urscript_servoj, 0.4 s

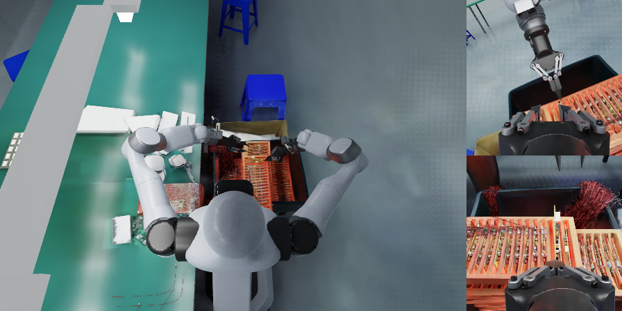R joints -147 -52 63 68 67 18 -46, 507 -193 -65, 2 61 -79, 100 -1 1, 2. L joints 148 67 -75 -72 -66 -27 27, 530 -85 39, 0 -84 -54, -94 18 -28, 29. Camera -143 10 1265, 46 -1 -89, -1 -100 1
servoj([-2.5664, -0.9026, 1.1024, 1.1893, 1.1689, 0.3192, -0.8017]) # right
rq_move(250) # right
servoj([2.5857, 1.1635, -1.3042, -1.2620, -1.1457, -0.4645, 0.4752]) # left
rq_move(172) # left

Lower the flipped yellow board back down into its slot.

servoj([-2.5643, -0.9020, 1.1009, 1.1890, 1.1692, 0.3192, -0.8023]) # right
rq_move(255) # right
servoj([2.5668, 1.1851, -1.2591, -1.2502, -0.2156, -0.6811, -0.0970]) # left
rq_move(171) # left
